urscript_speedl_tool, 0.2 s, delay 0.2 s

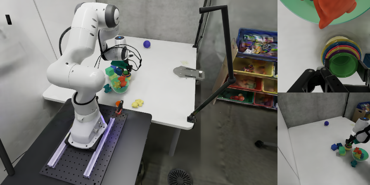R -117 863 1170, 7 99 14, -89 0 46, 55. Camera 940, -1 69 73, 100 1 0

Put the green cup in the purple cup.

speedl(in_tool([-0.001, -0.002, -0.003, 0.00, -0.01, 0.03]), a=5)
rq_move(57)
